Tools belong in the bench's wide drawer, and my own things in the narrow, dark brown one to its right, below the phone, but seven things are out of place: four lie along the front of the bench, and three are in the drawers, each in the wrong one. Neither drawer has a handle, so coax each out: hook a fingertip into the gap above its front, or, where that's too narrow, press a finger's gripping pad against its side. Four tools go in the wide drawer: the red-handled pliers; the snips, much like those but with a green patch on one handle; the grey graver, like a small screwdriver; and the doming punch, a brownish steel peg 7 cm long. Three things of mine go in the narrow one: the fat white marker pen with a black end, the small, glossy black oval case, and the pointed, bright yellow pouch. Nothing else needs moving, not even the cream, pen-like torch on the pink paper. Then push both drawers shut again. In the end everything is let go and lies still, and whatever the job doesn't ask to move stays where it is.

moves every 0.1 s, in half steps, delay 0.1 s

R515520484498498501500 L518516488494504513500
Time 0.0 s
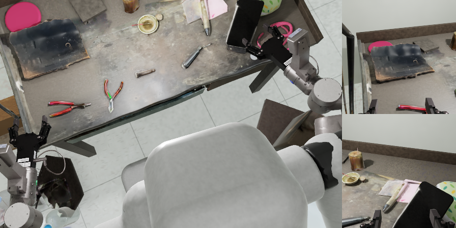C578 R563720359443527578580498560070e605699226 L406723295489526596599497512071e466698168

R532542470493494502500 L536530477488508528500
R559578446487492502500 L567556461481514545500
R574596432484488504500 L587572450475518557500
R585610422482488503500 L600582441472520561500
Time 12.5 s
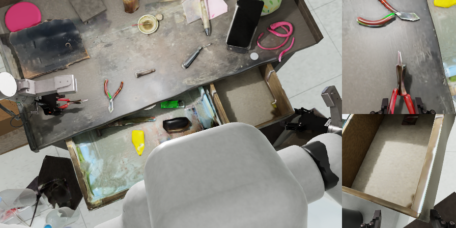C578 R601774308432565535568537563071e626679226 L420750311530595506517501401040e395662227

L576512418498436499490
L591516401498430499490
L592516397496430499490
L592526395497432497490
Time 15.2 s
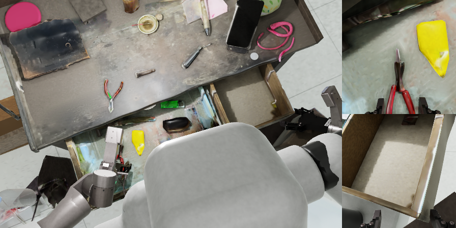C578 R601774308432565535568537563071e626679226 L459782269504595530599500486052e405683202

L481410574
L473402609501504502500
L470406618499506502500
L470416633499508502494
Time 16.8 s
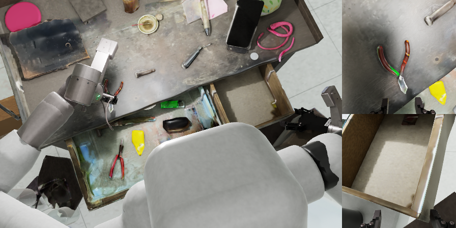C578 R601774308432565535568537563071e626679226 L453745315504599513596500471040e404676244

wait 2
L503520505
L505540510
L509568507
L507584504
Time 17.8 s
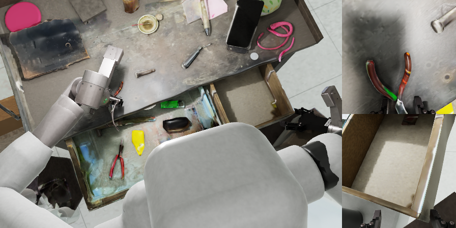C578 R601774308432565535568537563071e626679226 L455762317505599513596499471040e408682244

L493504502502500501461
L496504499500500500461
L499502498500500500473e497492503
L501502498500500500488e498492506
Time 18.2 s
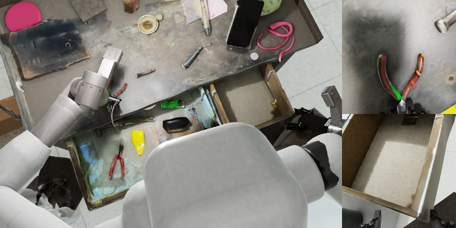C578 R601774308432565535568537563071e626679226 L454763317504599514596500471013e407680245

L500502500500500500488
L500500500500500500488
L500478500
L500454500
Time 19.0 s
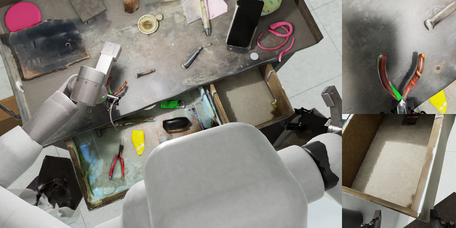C578 R601774308432565535568537563071e626679226 L455752316505599513596499471013e404673247

hold
hold
hold
hold
R502474501
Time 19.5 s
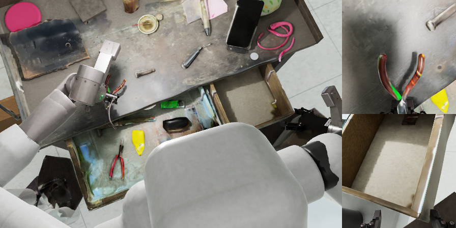C578 R601774308432565535568537563071e627678226 L454751317504599513596500471013e403670247

R506448502
R499418498502496499500
R489400495501494496500
R441428489505482491500
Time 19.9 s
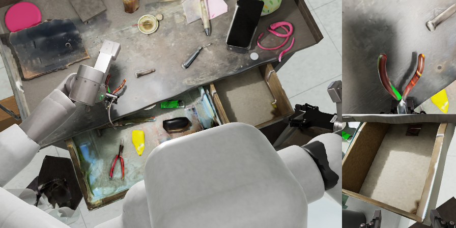C578 R601762309432564534567537564071e628673223 L454751317504599514596500471013e403670247

R399466484508472488500
R365492484508462486500
R354502485511458484500
R347502490513456485500e512528537
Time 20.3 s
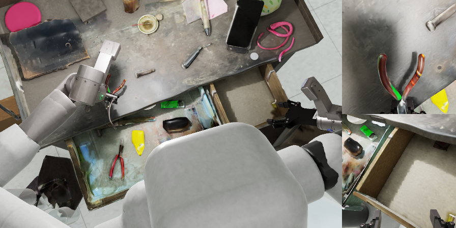C578 R581756307433570524556526579071e629668222 L454751317504599514596500471013e403670247

R345500489512456487500e516540554
R343498495512456487500
R344502493513456485500
R343508495514454487500
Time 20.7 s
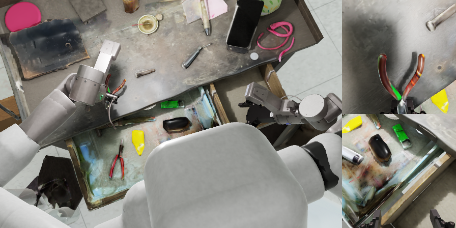C578 R552758305438578510532514594071e632676235 L454751317504599514596500471013e403670247

R345516495514454487500
R352524499515456485500
R352528501514458487500
R380520503511468491500
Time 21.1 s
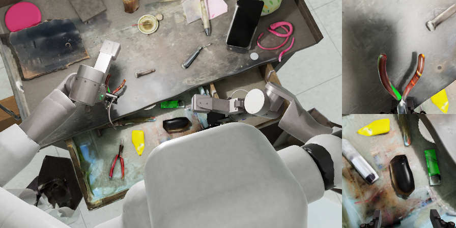C578 R524764302447585498503504600071e627693260 L454751317504599514596500471013e403670247

R409510505508476494500
R455506506505488497500
R482500505
hold
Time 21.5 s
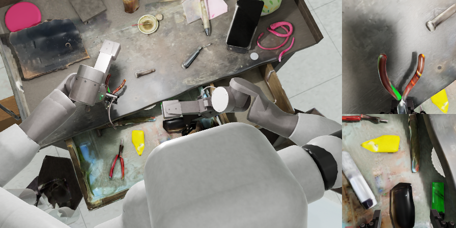C578 R509766303450587495489500599071e615703273 L454751317504599514596500471013e403670247

hold
hold
R494516498500502500500
R490530497
R490554493498502501500
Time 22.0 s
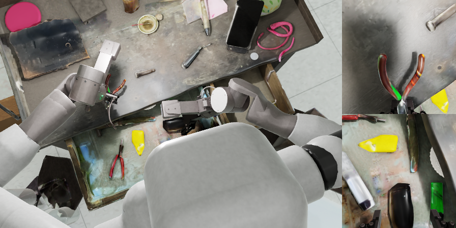C578 R508768303450587496490499599071e614703272 L454751317504599514596500471013e403670247

R490572493498504501500
R496570493
R498556491
R502536494
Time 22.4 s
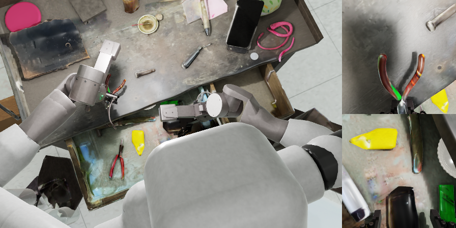C578 R506780303450586496492499600071e610706269 L454751317504599514596500471013e403670247

R502522494
R501510496498500499460
R501506496498500499460
R499502498500500500469
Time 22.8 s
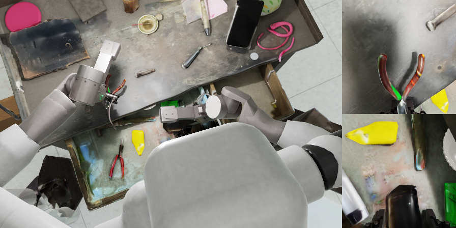C578 R507784303450586496492500600053e609707269 L454751317504599514596500471013e403670247

R499500498500500500482
R499500498500500500482
R501500498500500500482
R501486498
R501472498
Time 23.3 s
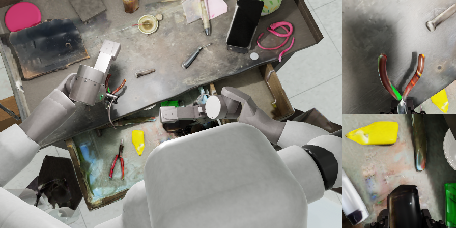C578 R507783303450587496492500600047e609707269 L454751317504599514596500471013e403670247

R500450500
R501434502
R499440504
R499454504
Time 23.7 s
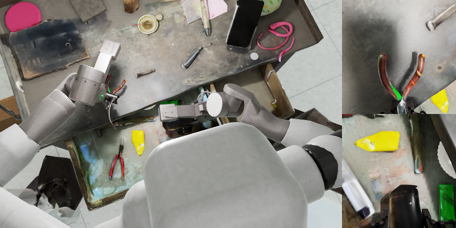C578 R507774302450587496492500600041e611706270 L454751317504599514596500471013e403670247

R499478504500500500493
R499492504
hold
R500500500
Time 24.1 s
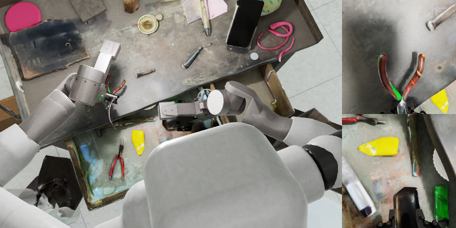C578 R506770302450586496492500600029e612705271 L454751317504599514596500471013e403670247

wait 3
R499502502501500496505
R499504502500500492505
R498508506502498484518
R502514509502498478515
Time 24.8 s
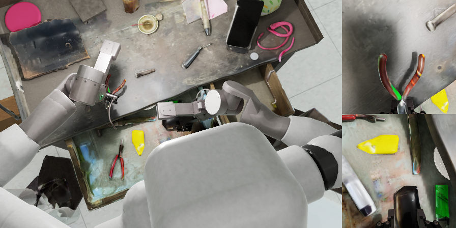C578 R507771302454589496492501600035e610706273 L454751317504599514596500471013e403670247

R497512510503498476524
R499514512505498474517
R495524511504498480518
R497536510502498484510
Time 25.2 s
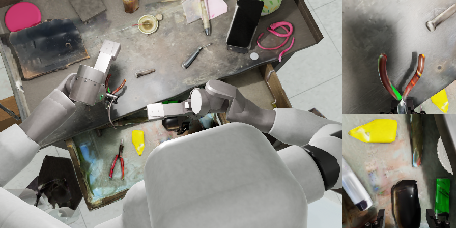C578 R507774304470595497491501600061e603707280 L454751317504599514596500471013e403670247

R500544506503500490506
R499546502e479518473
R501536498e486516469
R502526492
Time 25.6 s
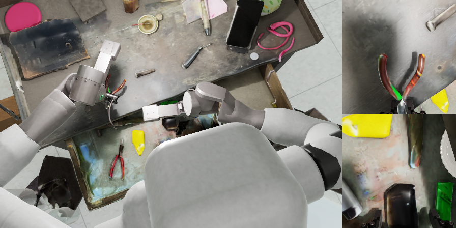C578 R507782305475597499490499600068e599709281 L454751317504599514596500471013e403670247

R502510499499500498460
R504504499499500498460
R502500501500500500470
R502502501500500500481
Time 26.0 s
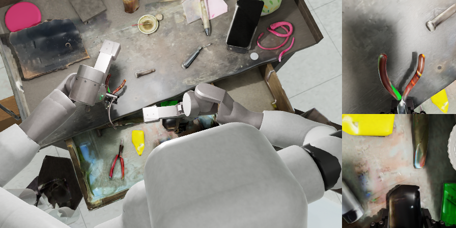C578 R507784305476597497490500600047e598710279 L454751317504599514596500471013e403670247

R502502501500500500481
R502500501501500498481
R502486501
R502472501
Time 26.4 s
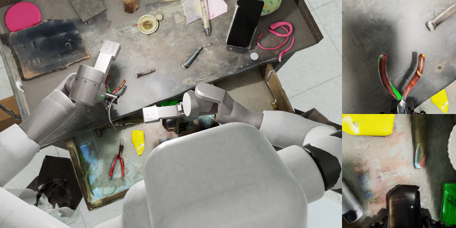C578 R507784304476597497491501600047e598710279 L454751317504599514596500471013e403670247

R497448503e507496506
R497434503e506492514
R495440505
R496454507
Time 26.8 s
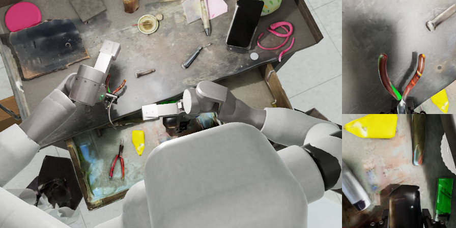C578 R507774304477597497491501600047e599709282 L454751317504599514596500471013e403670247

R499476504
R497490503
hold
hold
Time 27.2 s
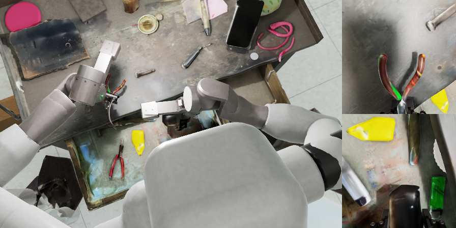C578 R507770305476597497490500600047e599707286 L454751317504599514596500471013e403670247

hold
R506482508494492500490
R512464516485486500490
R526432547473472494490 Le497476512
R538412565461460491490e505374672 Le496468515
R559418598464460488490 L493498502
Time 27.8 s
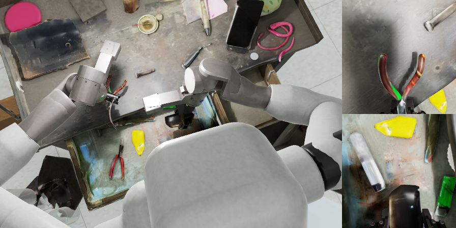C578 R510761304480594474474521594047e600699298 L455752317505599514596499471013e403669248

R579434602461460485490e480296659
R605460597475486487490e512340589 L514502494500510500490
R626478590486508490490e550386529 L528506489498520499490e503472520
R624502554510536495490 L559510475498538499490e508474529
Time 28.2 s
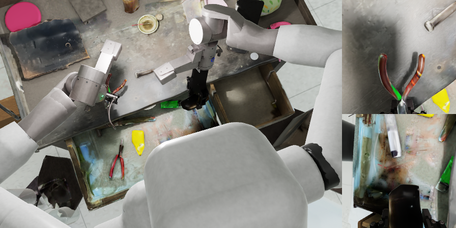C578 R526751317493586449460544580048e603671321 L456752316505599514594500467013e403667249

R604516507525554501490 L573510471499552502490
R595518475530560502490 L591514459498562499490
R586520468533560501490 L595518459498564499490
R576518459532558497490 L597522453496564499490e532468561
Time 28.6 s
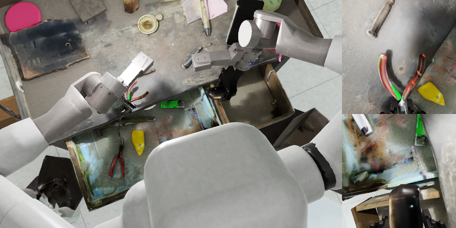C578 R545754322476593473494526596048e626661307 L470753312509599512576501435013e407665256

R577518457531560492490 L597520453496564499490e541446574
R563532462527550491490 L579530462499560502490
R556546464524544490490 L571548464499556504490
R533572466508524494490 L558576465497550503490
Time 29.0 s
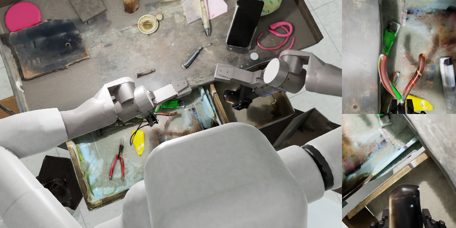C578 R557759319475597506532502595048e637652293 L490759304514599507541501409013e415661268

R513592475499506498490 L548592470497544503490e575498559
R505600491 L528594475496530505490e565512543
R503600490 L514590481496522505490
R502582492 L499572487497512503490
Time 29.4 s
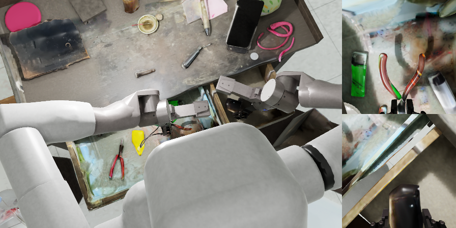C578 R560776316477597510539500592048e635659296 L502775300515599503516501401013e428663278

R502566492 L490554491
R501542496e490532497 L485534494
R501526496e496522493 L487524494e496518491
R501512496500502500514 L487512496499502502514e494512492
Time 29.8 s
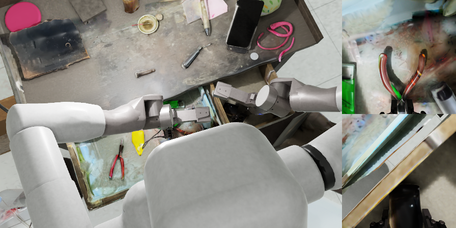C578 R560787315478597510538500592048e632666297 L502784299514599503513501401013e432668279

R501506496500502500514 L487506494498500501514
R498500499500500500512 L488502497498502501512
L489502495
L488502497
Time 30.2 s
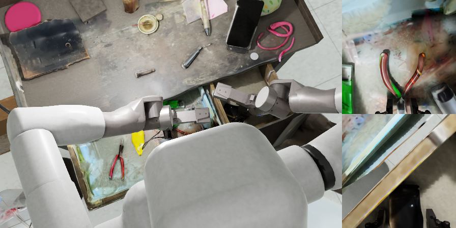C578 R561788315478597510539500592059e632667297 L502785299515599502513501401026e431670277

L488502499
L490502497
L494502498
hold
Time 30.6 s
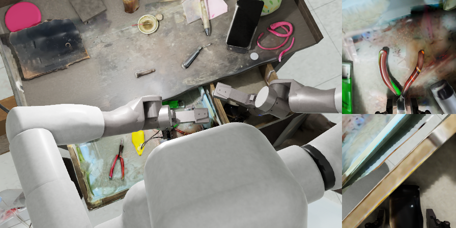C578 R561788315478597510539500592060e632667297 L501785299514599502512500401026e431669278

hold
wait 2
L499476504
L498452506
R500480500 L490412526503496497500
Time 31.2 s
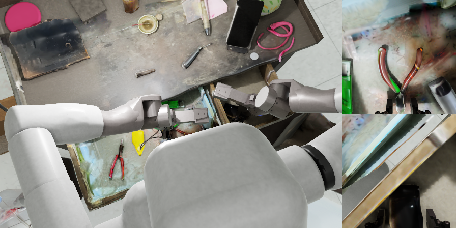C578 R561788315478597510539500592060e632667297 L501782299514599501512499401026e430666278

R500458500 L482384541502494494500
R501416504 L468382570505492491505
R501386504 L461392587507492490505
R485384500501494502500 L449416606506488487509
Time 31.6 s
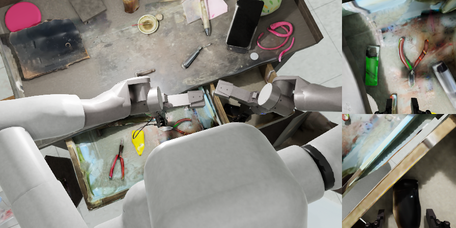C578 R561777314478597508539501592060e634661295 L496762307519598502516499401028e423654276

R471396492501488502500 L443432621506486485507e469470477
R438432470503472505500 L432446630508484488508e476488481
R409464453502460507500 L437450626506482485505
R388490435498452508500 L451460598505486489500
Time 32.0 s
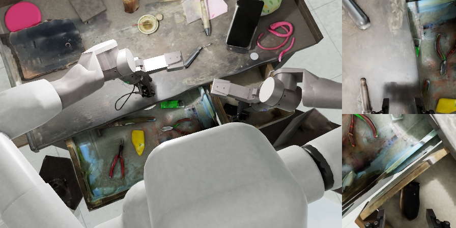C578 R553760310476597506525500597060e636655294 L486749329529596506524499403038e418647273

R382500433498448508500 L461470572504490493500
R380510430498448508496e432602543 L482486534
R382516433500448508500e416598545 L494496515
R382520427498450508495
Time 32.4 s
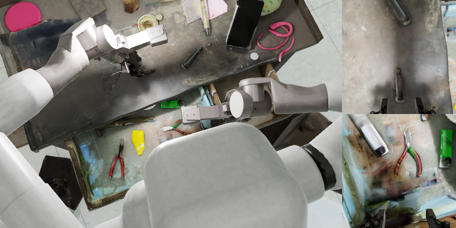C578 R530760297471596496488501599058e624672303 L479745341533594510530500405040e417645273

R385520430498448506500
R387518437498448506500
R390518440500450506500
R415514457501462504500
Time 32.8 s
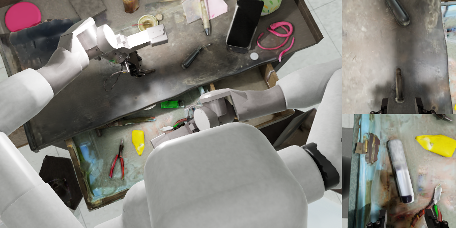C578 R508765282471594483453501588055e603684313 L480744341533594510530500405040e418645273

R442510471501474502500
R472506490502488501500
R490502497
hold
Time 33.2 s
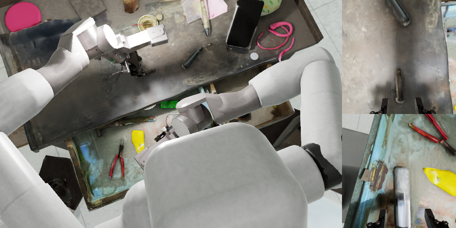C578 R497766277472594479440500580055e589687318 L480744341533594510530500405040e418645273

hold
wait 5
R499516498 L504514501500494500500
R495530495500496500500 L508528502500490500500
R496556493 L511554499498488499500
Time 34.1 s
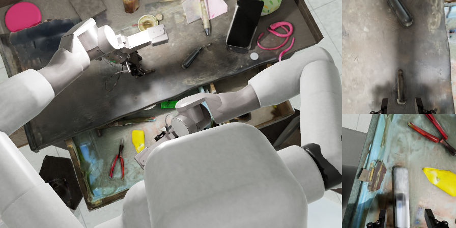C578 R497768277473594479440500580055e588687318 L480746342532594511532501405040e418647273

R494572492500496500500 L510572501498486499500
R500568492 L505568495498490499500
R502556494 L504556495
R501536496 L501536498
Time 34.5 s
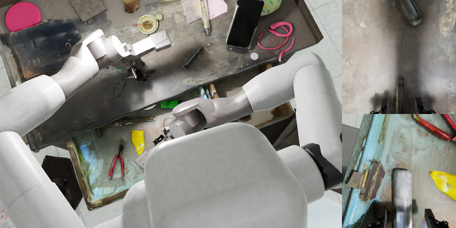C578 R496780276473594479438500578055e585691316 L482758342532594514539500408040e420655274

R503522497 L497524497e503522497
R501510496500500500460 L496510499500500500460e499514496
R501504498500500500460 L499504498498498499460
R501502498500500500467 L498500499500498500473
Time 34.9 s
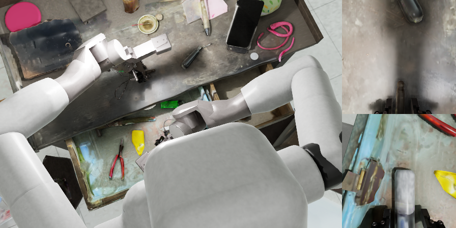C578 R496784276473594479438500578036e585692315 L482762342532594513538500408021e421658274

R501500498500500500483 L498500499500498500487
R501500498500500500483 L499500498498500499486
R501500498500500500483 L499500498498500499486
R501482498 L498488501
